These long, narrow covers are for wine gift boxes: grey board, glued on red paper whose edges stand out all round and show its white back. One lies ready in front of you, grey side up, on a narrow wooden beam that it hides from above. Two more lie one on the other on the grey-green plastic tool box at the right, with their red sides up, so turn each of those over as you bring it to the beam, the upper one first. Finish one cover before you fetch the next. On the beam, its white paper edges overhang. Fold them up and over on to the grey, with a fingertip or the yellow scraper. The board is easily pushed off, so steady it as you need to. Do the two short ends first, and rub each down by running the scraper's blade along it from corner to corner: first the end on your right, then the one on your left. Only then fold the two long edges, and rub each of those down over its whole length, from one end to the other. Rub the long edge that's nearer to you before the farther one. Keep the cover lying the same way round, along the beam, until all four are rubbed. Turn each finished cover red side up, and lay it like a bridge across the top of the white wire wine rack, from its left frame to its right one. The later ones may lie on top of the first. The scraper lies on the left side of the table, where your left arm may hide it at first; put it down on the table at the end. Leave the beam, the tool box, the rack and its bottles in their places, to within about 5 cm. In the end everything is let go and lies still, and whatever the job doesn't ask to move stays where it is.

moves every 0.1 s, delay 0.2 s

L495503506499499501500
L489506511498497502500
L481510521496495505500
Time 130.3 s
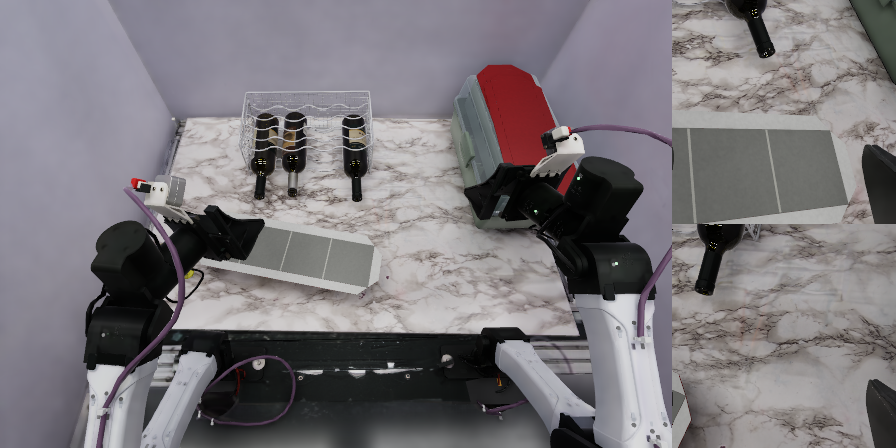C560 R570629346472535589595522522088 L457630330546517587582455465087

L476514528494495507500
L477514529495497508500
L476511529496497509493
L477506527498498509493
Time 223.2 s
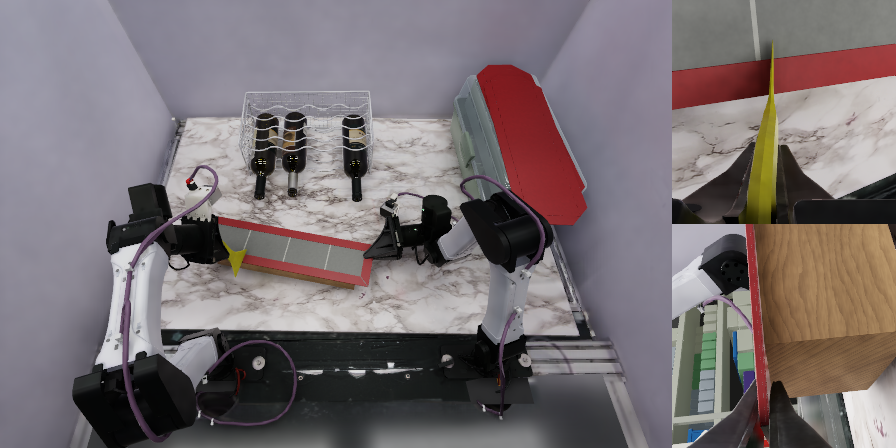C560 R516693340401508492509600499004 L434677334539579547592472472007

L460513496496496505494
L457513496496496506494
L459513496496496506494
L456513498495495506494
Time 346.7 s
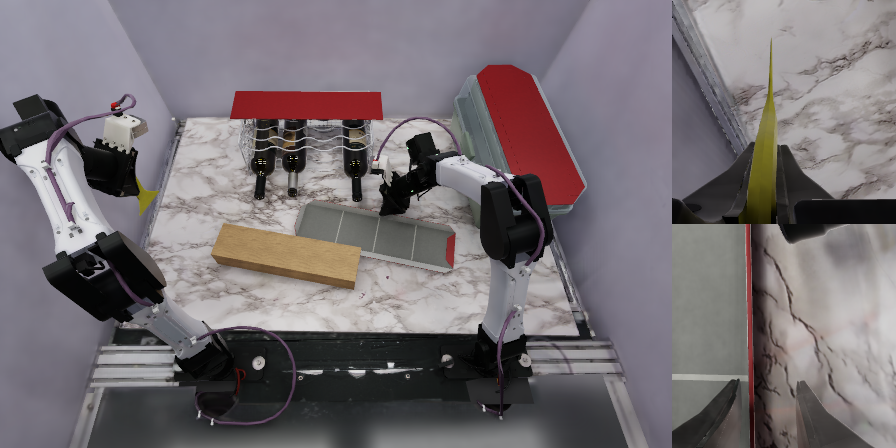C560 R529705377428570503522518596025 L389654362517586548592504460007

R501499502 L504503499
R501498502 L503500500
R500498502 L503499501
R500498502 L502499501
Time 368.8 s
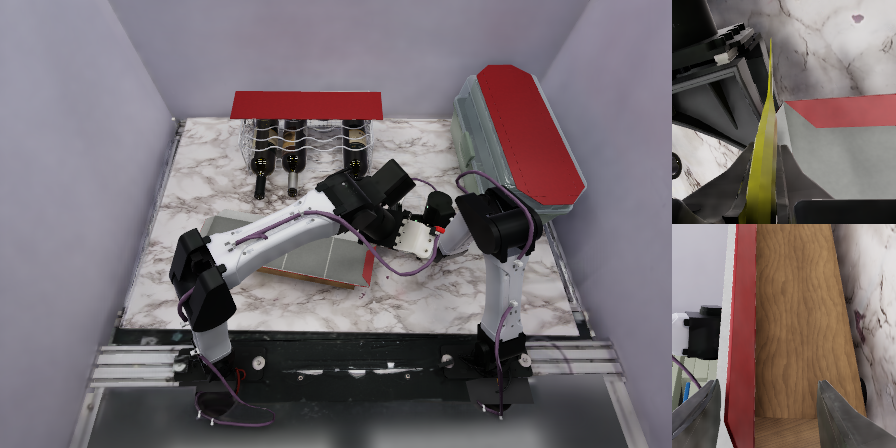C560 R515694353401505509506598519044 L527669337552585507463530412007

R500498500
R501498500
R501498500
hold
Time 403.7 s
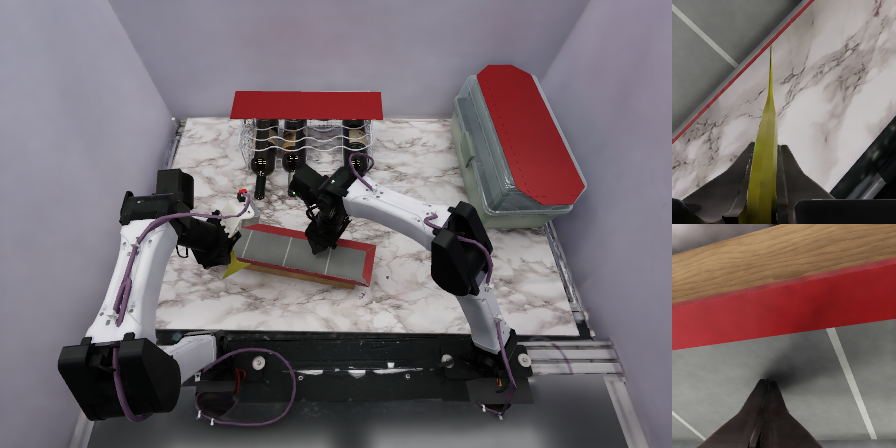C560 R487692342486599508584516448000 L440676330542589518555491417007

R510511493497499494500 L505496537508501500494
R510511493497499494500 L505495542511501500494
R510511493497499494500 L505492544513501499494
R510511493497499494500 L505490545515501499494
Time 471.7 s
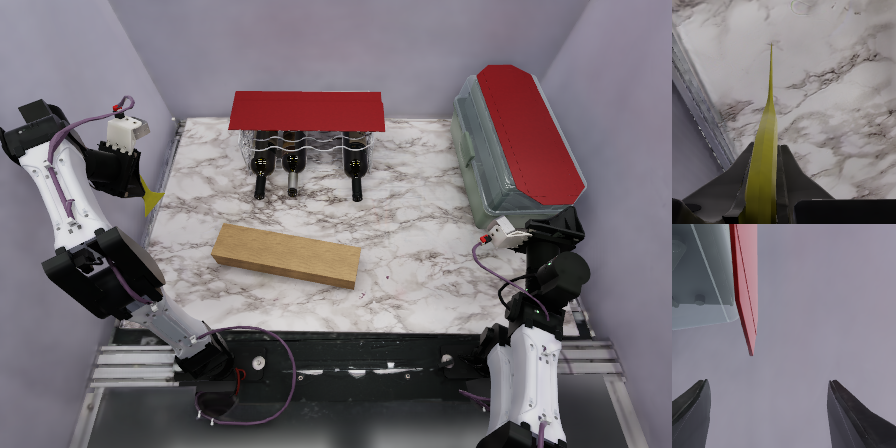C560 R617653345527498596499400498053 L391656363522584550591500459007

R501508502
R501509502
R501508501
R501505501
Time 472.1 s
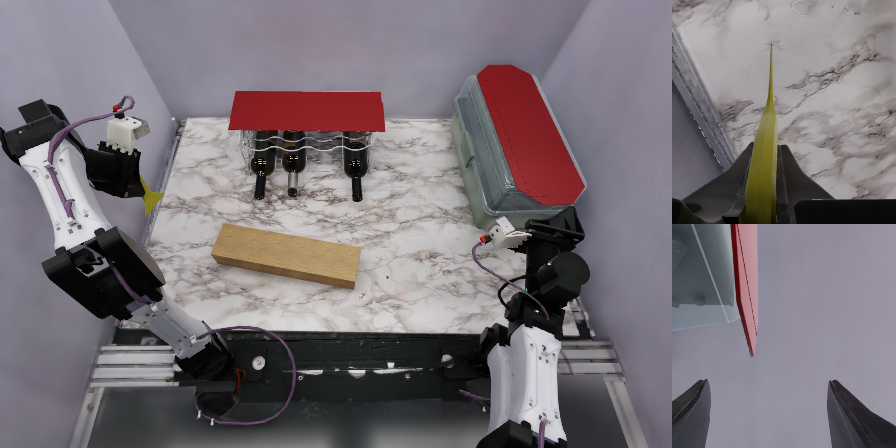C560 R617654345527498596499400498053 L391656363522584550591500459007

hold
hold
hold
hold
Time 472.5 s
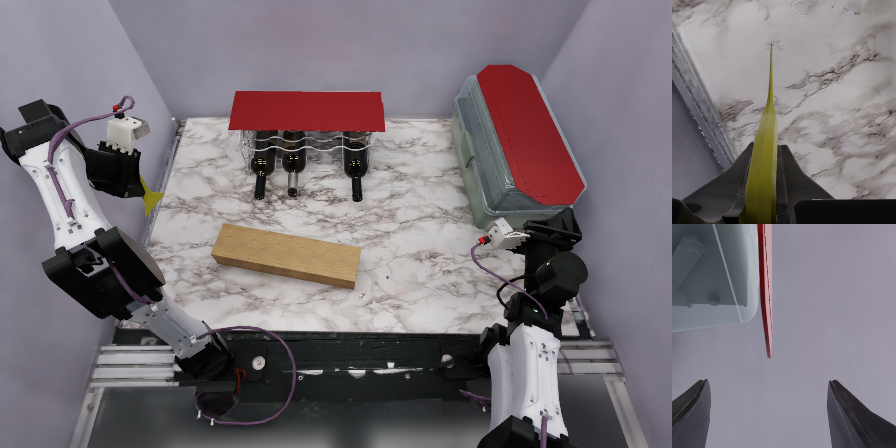C560 R617655346527499596499400499053 L391656363522584550591500459007

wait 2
R502495501502502499500
R504490503504503499500
R504490510504504499500
R503490515504503499500
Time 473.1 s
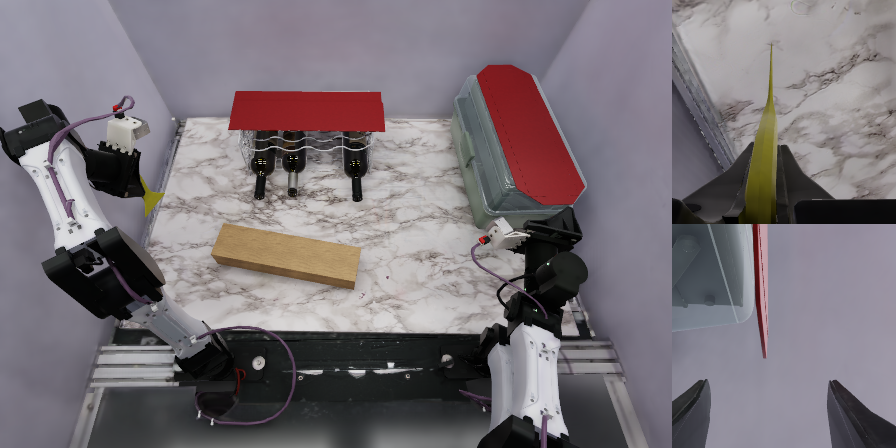C560 R618655346528498596498400498053 L391656363522584550591500459007

R502490520504503499500
R503485520505503499500
R502479520506503498500
R502473521508502498500
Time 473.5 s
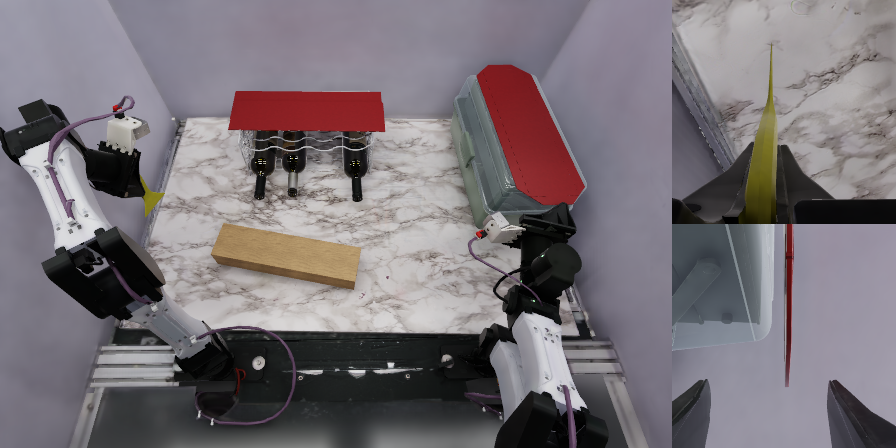C560 R618660352528503596500400503053 L391656363522584550591500459007

R502470515509502497500
R502472514508502497500
R501475512507502498500
R501477514506501498500
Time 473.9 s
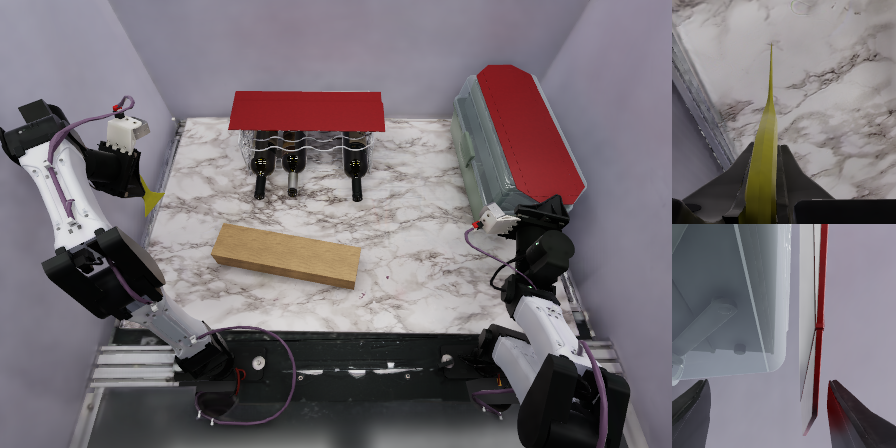C560 R618660357528503596500400503053 L391656363522584550591500459007

R501479512506501499500
R501482510505501499500
R499483509504500499500
R498484510503500499500
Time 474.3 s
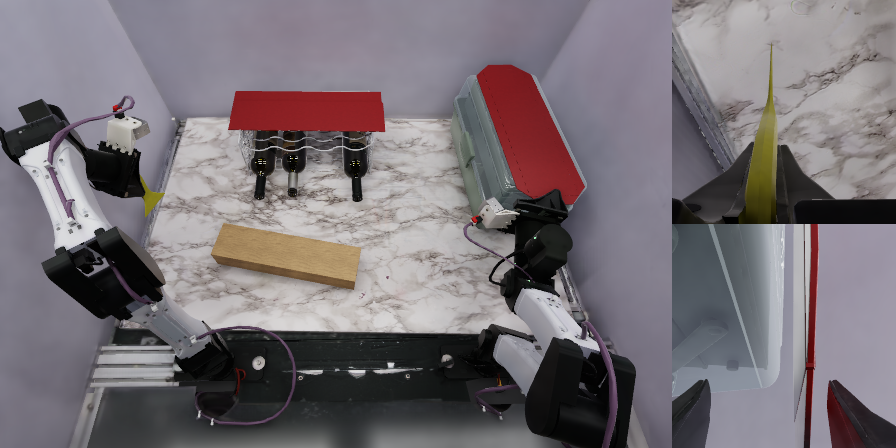C560 R618660360528503596500400503053 L391656363522584550591500459007

R498485510503500499500
R499485508
R500485505503500499500
R501483504504501499500
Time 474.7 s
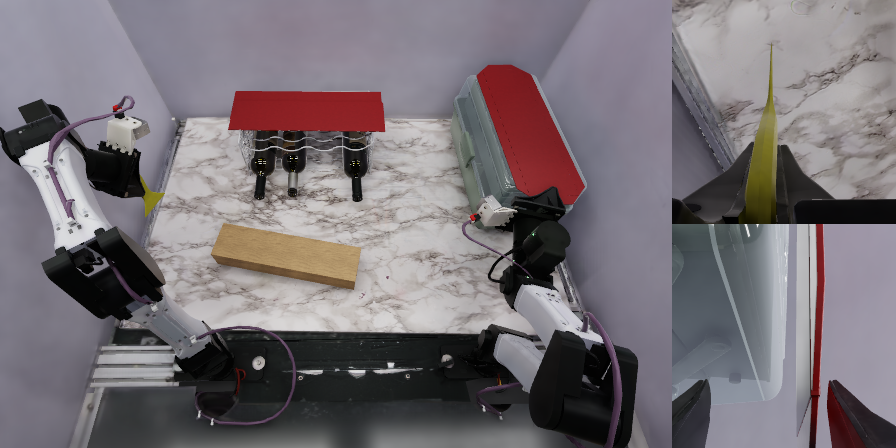C560 R617661362527504596500400504053 L391656363522584550591500459007

R501482504504501499500
R501482504504501499500
R501482504504501499500
R501485503504500500500
R500493501
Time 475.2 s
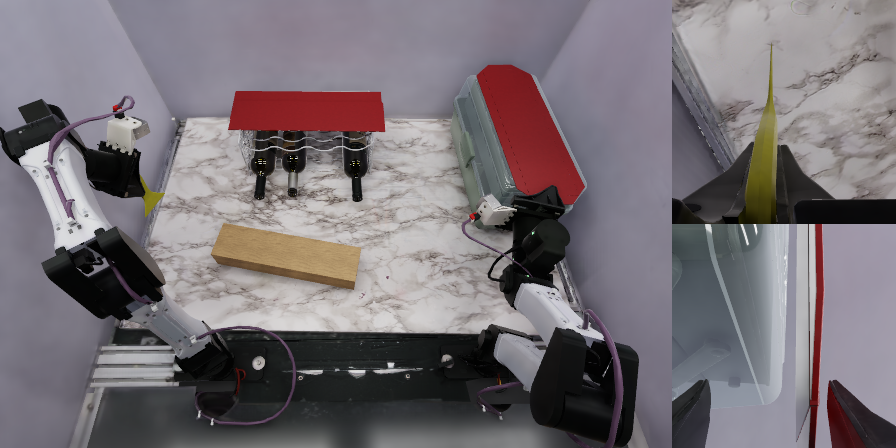C560 R617658363527502596499400502053 L391656363522584550591500459007

R500498500
hold
hold
R500499499500500500460
R500499499500500500460
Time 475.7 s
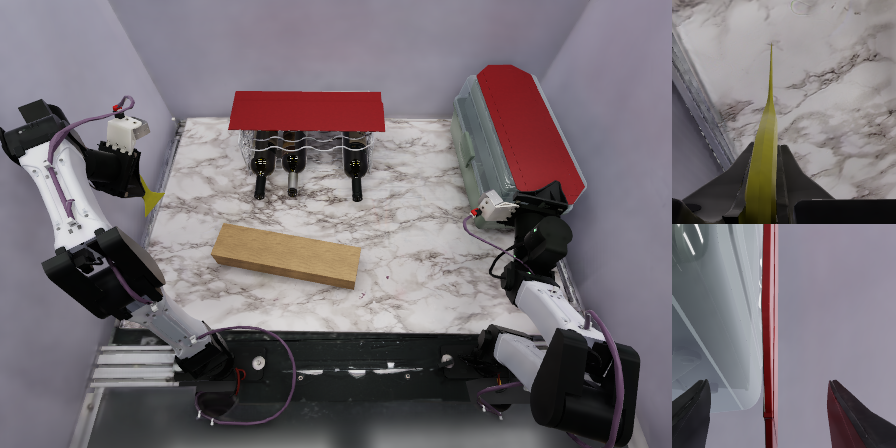C560 R617656363527501596499400501053 L391656363522584550591500459007

R500499499500500500460
R500501500500500501485
R500503500499500501490
hold
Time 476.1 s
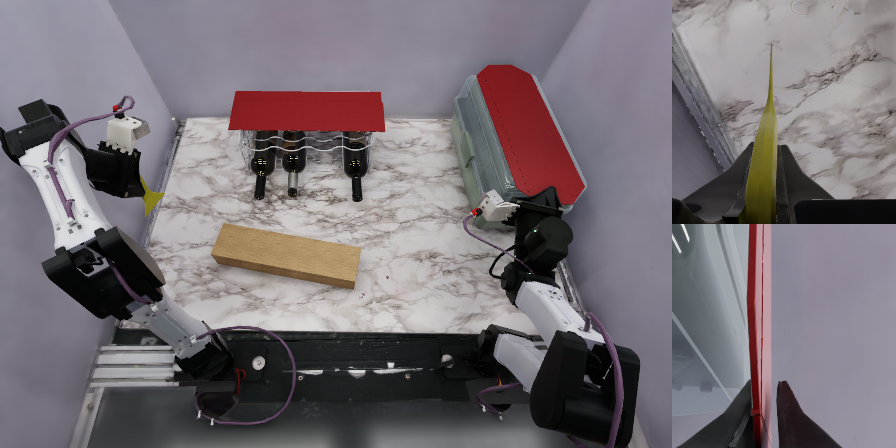C560 R617656363527500596499400500003 L391656363522584550591500459007

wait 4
R500496501500500500498
R500491501501500500498
R500476501502500500498
R501462500504500500498
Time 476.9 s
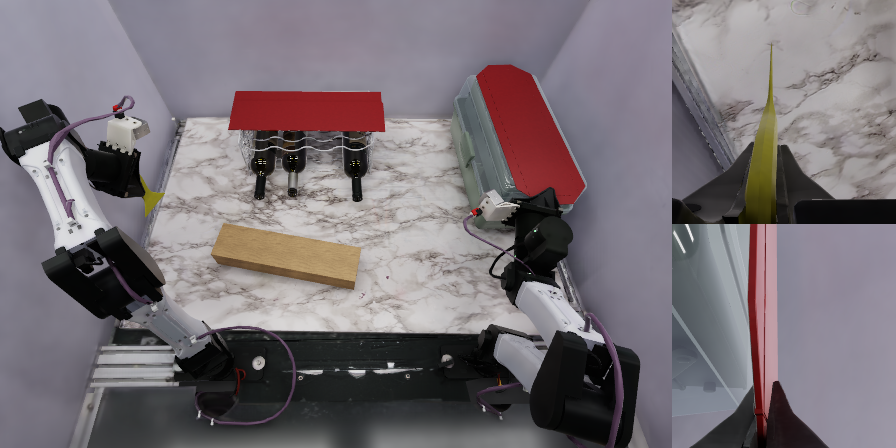C560 R617656363527500596500400501003 L391656363522584550591500459007

R500455500504500499498
R500451499506500499498
R500459499507500499498
R500469498507500499498
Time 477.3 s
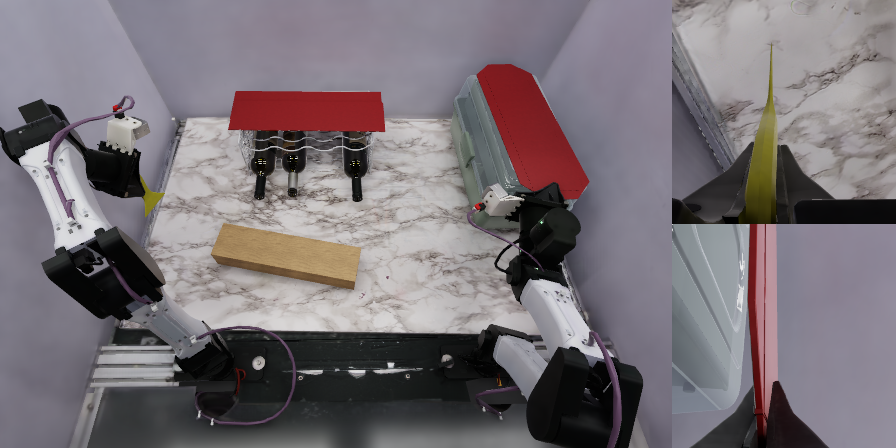C560 R617649363527504596501400504003 L391656363522584550591500459007

R500478498507500499498
R500480499507500498498
R500476499509500498498
R500473499510500497498
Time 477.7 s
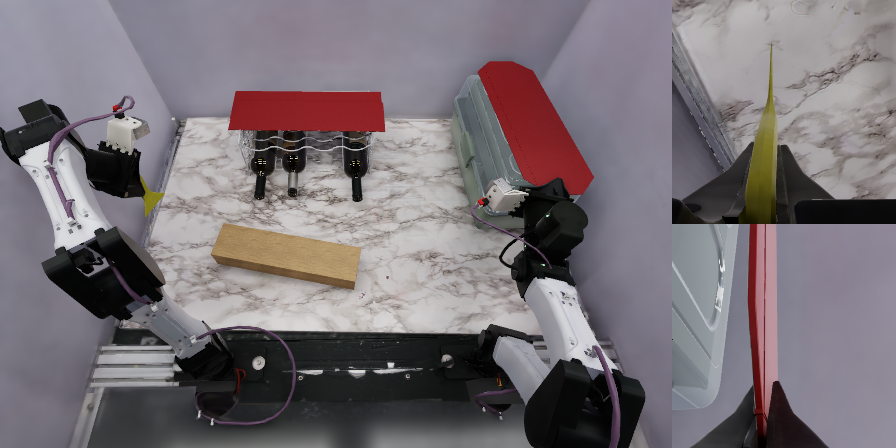C560 R617649363527507596502400506003 L391656363522584550591500459007

R501472499510500497498
R501473499510500497498
R500475499510500497498
R499481500508500498498
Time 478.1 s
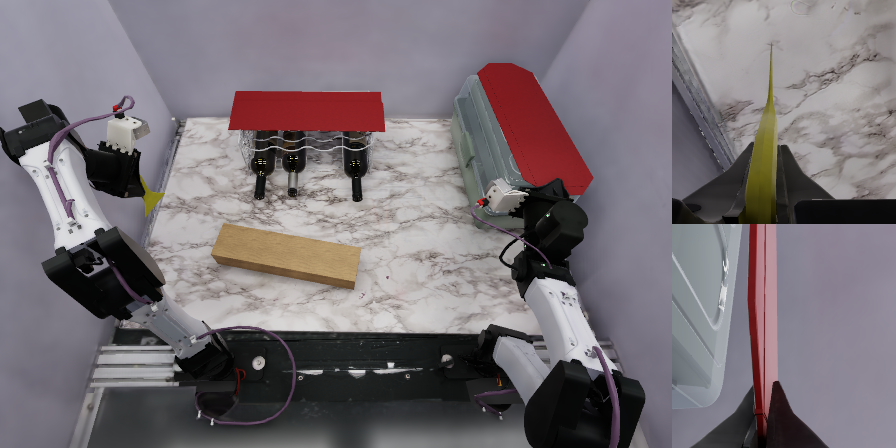C560 R617647363527505596501400504003 L391656363522584550591500459007

R499489500505500499498
R500496500
hold
R501504500
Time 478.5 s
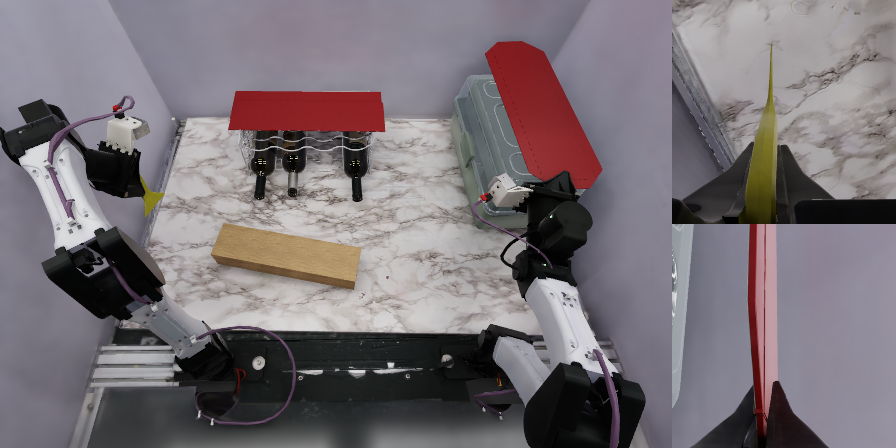C560 R617641363527496596499400496003 L391656363522584550591500459007

R501504500
R501504500
R500504500
R500504501
R500504500
R500504500
R500504500
R494503500498497501498
R489503499497494503498
R476501497496487505498
R465499497496481507498
R456497497496475508498
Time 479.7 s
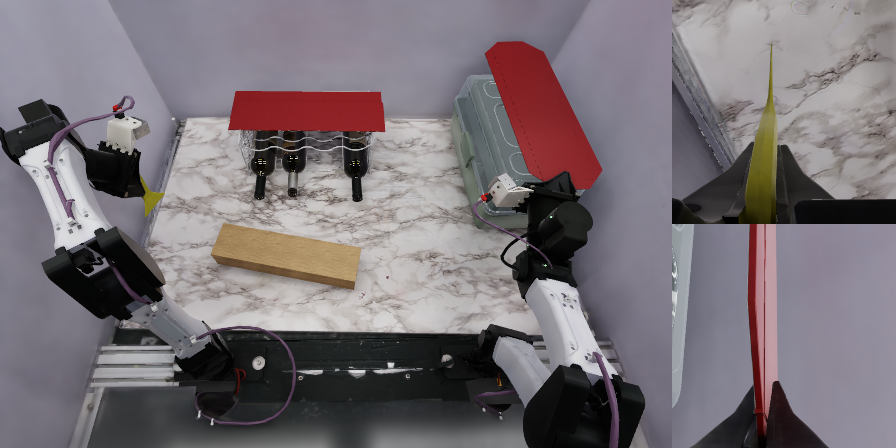C560 R616642362526498597501400498003 L391656363522584550591500459007

R450499499495473509498
R448503499494471510498
R447507499492471510498
R448509498492471510498
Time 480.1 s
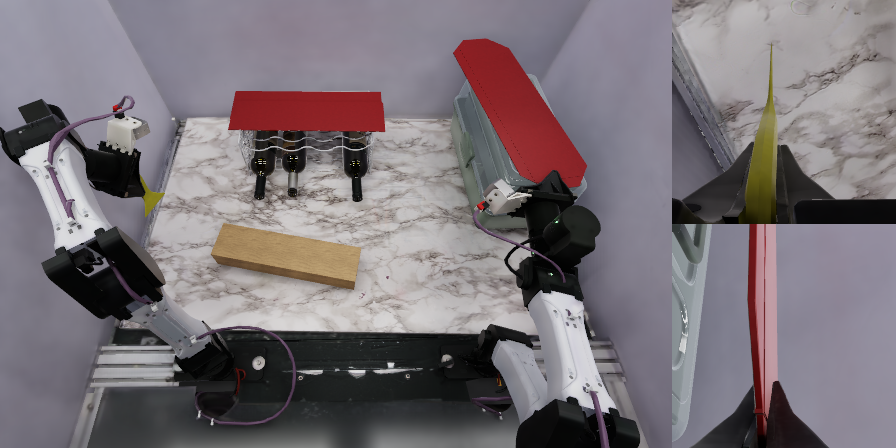C560 R605637361505499600508400498003 L391656363522584550591500459007

R448508497492471510498
R448506496492471510498
R448505495492471510498
R447504494492471510498
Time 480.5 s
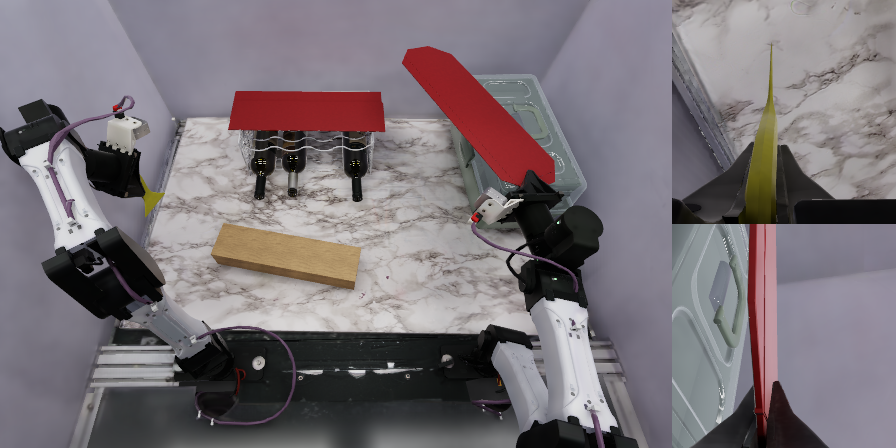C560 R592637360480502598517402506003 L391656363522584550591500459007

R447504493493471510498
R448505492492472510498
R449505492492472510498
R450505493492472510498
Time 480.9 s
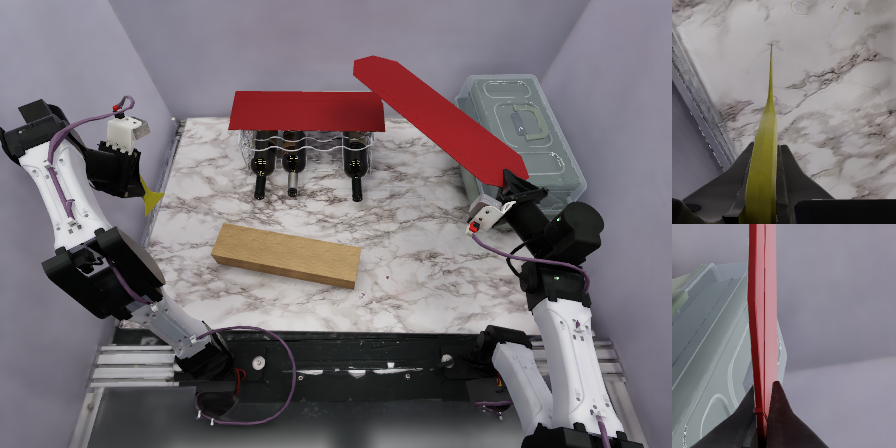C560 R579635358456502590523403513003 L391656363522584550591500459007

R451506493491472510498
R458505494493476508498
R465502494495480507498
R477501495485487517498
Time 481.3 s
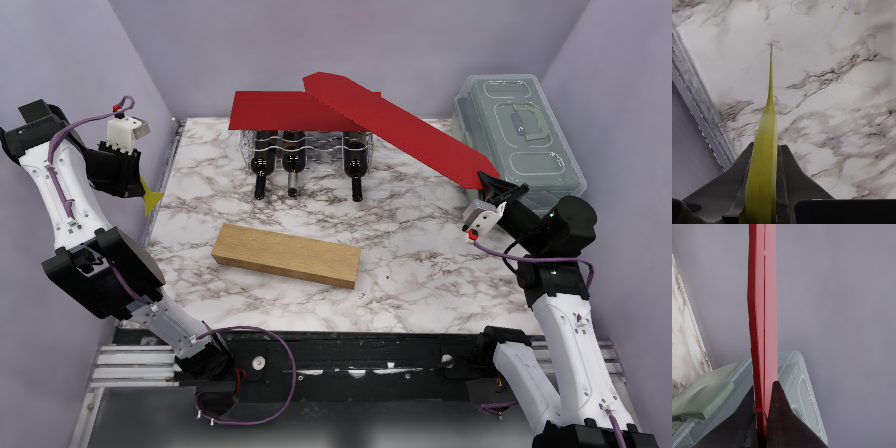C560 R566636357436502577527407525003 L391656363522584550591500459007

R486502497473492526498
R492503499458495539498
R495506499447496547498
R496511499439497554498
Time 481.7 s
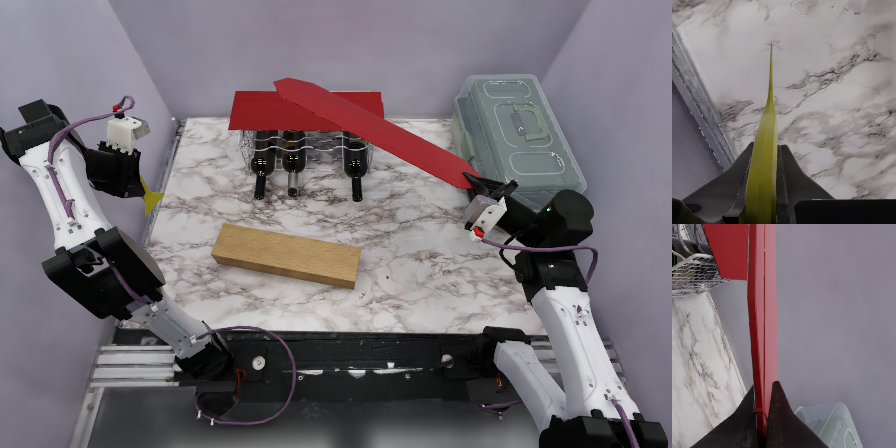C560 R560633356428499570541418541003 L391656363522584550591500459007

R498514498434497557498
R497514497432497559498
R496511497432497560498
R495509496433497559498
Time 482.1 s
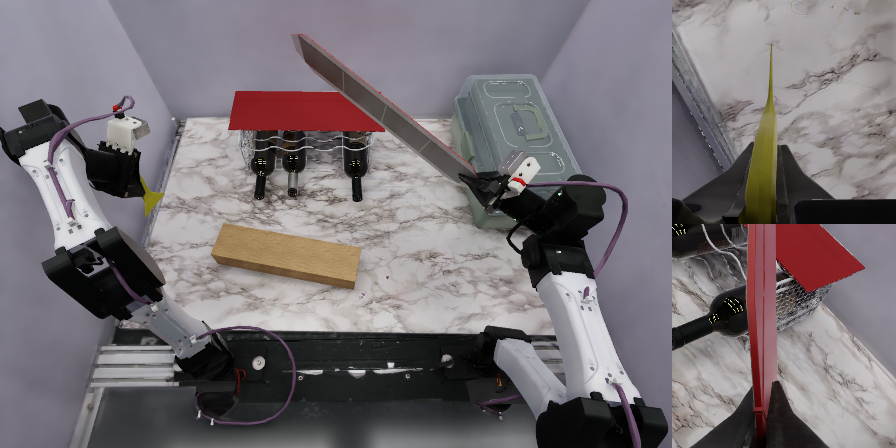C560 R561634357428499569568479570003 L391656363522584550591500459007

R494506495435497558498
R495503495443497551498
R496502496451497545498
R492507494464495530498
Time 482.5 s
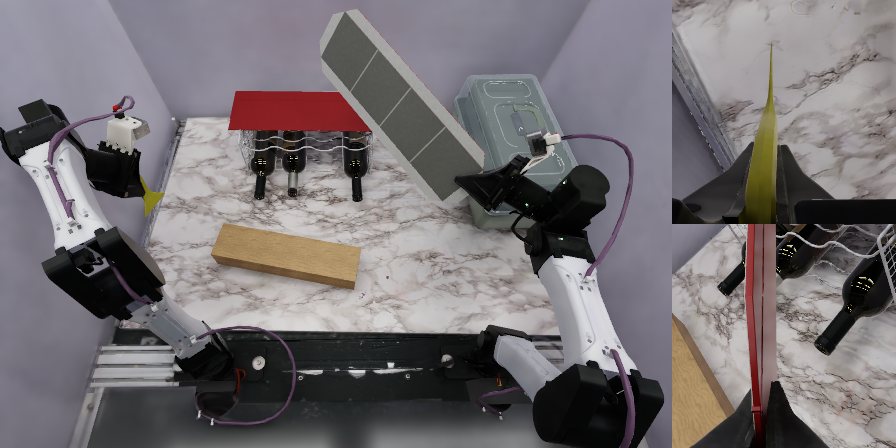C560 R560635357428500569558556560003 L391656363522584550591500459007

R489514492474492519498
R480527487478487511498
R473537483479482507498
R465546480478479506498
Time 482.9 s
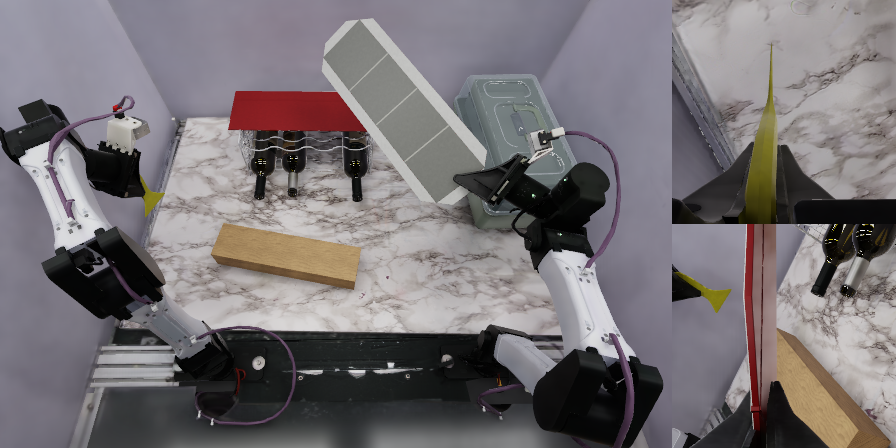C560 R559633356426499567539581544003 L391656363522584550591500459007

R462551477477476505498
R463553475476476505498
R465550475477476505498
R465549473478477504498
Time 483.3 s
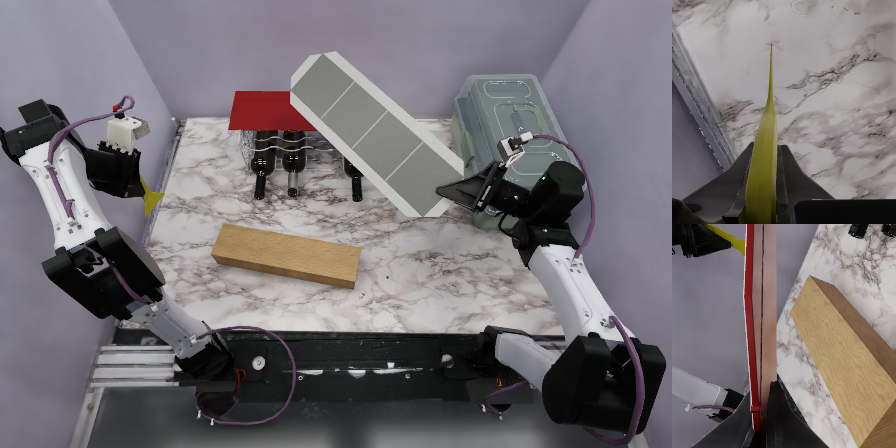C560 R548642352414504550526589538003 L391656363522584550591500459007

R465547472479476504498
R465545471479476504498
R466545470480475504498
R467544468479475504498
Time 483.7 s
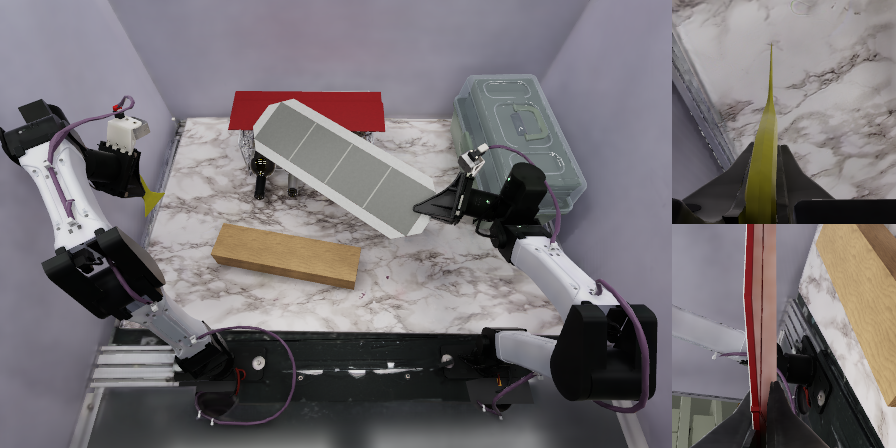C560 R538652348405507531516595527003 L391656363522584550591500459007

R468543467480475504498
R469542466480475505498
R470541466481475505498
R481530471486481503498
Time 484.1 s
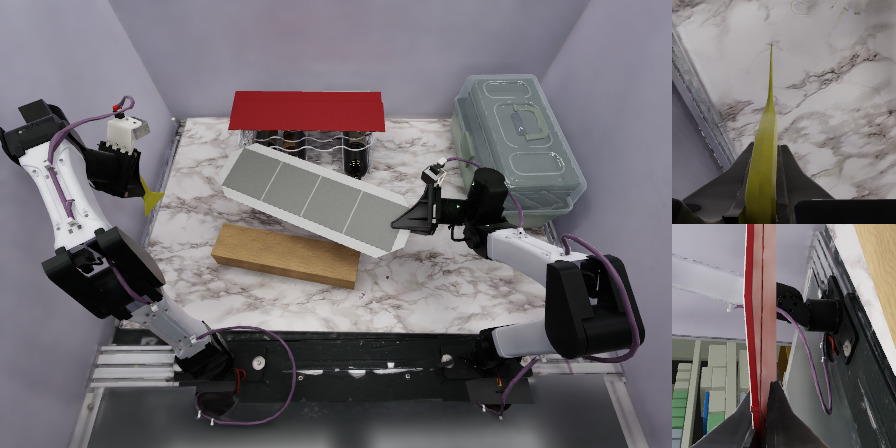C560 R526663343401507509508599513003 L391656363522584550591500459007

R488528476490486502498
R493526481494491501498
R493532484494492500498
R492537483491493499498
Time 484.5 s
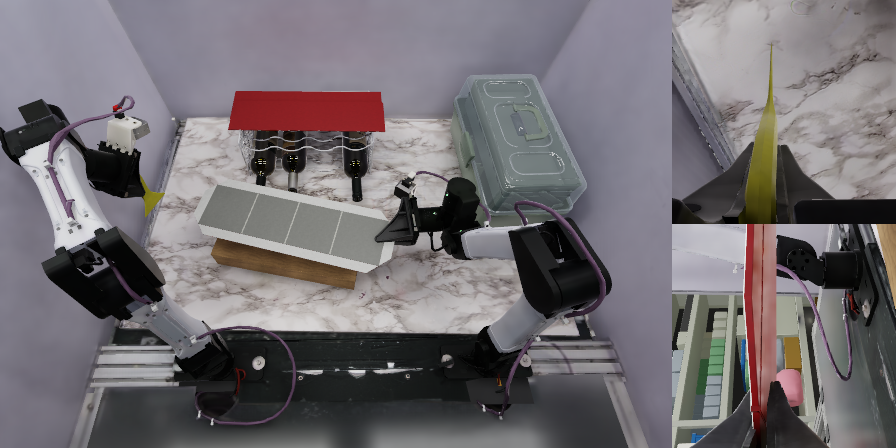C560 R520669340400503496502600508003 L391656363522584550591500459007

R495531482491494499498
R497526483493495499498
R499522484494496498498
R499522485494496498498
